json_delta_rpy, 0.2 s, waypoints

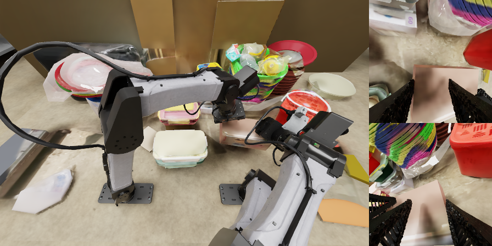R 200 -303 162, 82 -6 -57, -36 -83 -42, 66. L 257 -180 150, 29 -37 -88, -7 -93 36, 64. Camera -86 1 553, 62 1 -78, 1 -100 -1

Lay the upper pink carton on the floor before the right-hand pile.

{"right": {"position": {"x": 11.3, "y": 17.0, "z": -30.1}, "rotation": {"roll": 3.2, "pitch": -0.9, "yaw": 4.7}}, "left": {"position": {"x": 14.7, "y": -35.4, "z": -3.5}, "rotation": {"roll": -8.2, "pitch": -3.2, "yaw": -2.8}}}
